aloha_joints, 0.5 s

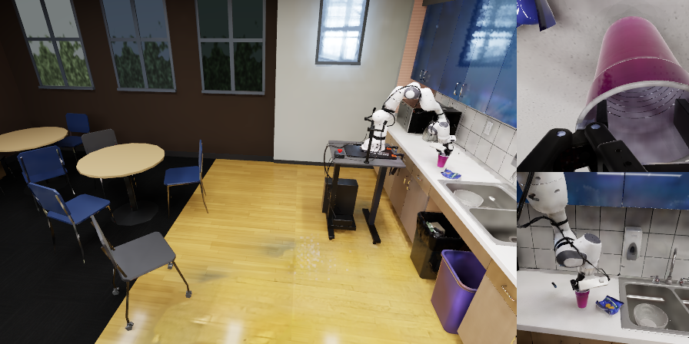R joints -48 24 24 -132 38 163 -99, 524 -210 128, 33 20 -92, -55 84 -1, 53. Camera -818 -2785 1165, -12 88 -45, 99 13 0
[-0.846, 0.425, 0.418, -2.305, 0.671, 2.848, -1.724, 0.61]

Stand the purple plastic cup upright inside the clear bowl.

[-0.810, 0.347, 0.226, -2.157, 0.506, 2.728, -1.264, 0.61]
